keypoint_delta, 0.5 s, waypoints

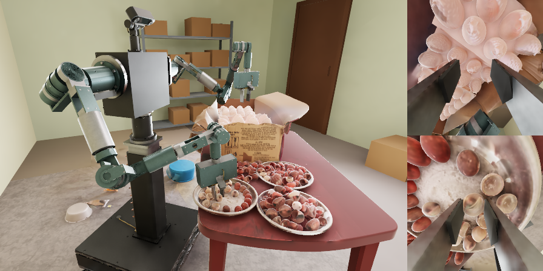R 58 527 764, 8 99 8, -92 10 -38, 26. L 238 251 1296, 0 100 0, -82 0 -57, 40. Camera 578, 0 34 94, 100 0 0

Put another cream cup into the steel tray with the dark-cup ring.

R500513500494500499502499503 L500500500504500502496500497
